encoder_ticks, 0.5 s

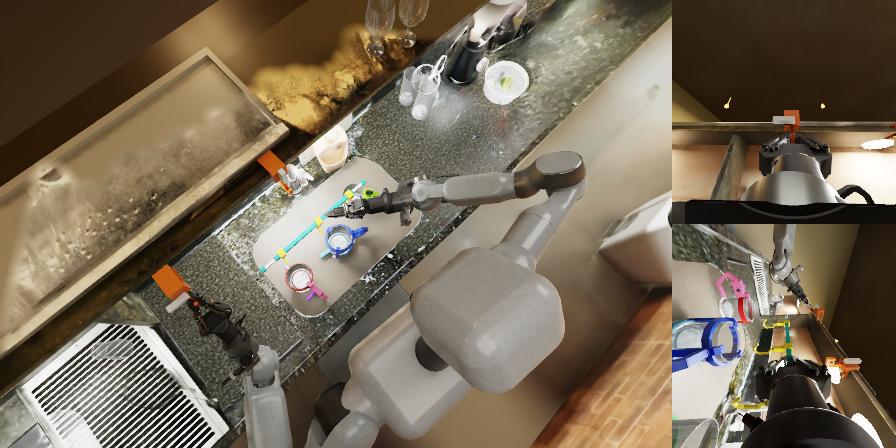R joints 7 12 -78 114 -33 16 33, 423 -60 210, 44 90 1, 0 -1 100, 12. L joints -87 38 146 -125 -17 -38 -41, 427 345 378, 75 6 65, 8 -100 0, 10. Camera 132 133 1272, 23 -18 -96, -62 -79 0
2129,2184,1160,3347,1672,2231,2428,12,1063,2475,3710,628,1849,1610,1577,10

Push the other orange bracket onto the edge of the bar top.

2129,2184,1160,3347,1672,2231,2428,0,1005,2516,3714,648,1818,1644,1649,0
